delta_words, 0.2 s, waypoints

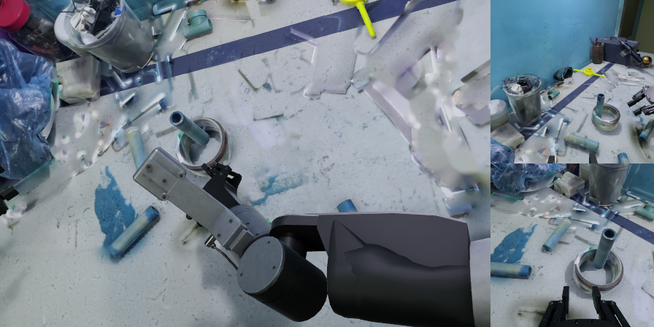R -277 600 165, -60 57 56, 69 1 73, 29. L -565 514 165, 70 36 62, 67 0 -75, 46. Camera 685, -32 91 28, 94 33 0

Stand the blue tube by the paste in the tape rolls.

R left 4 up 6 near 2 tipnear 5 ccw 5 tipright 6 open 4 L left 8 down 1 near 3 tipnear 1 cw 1 tipleft 1 close 2
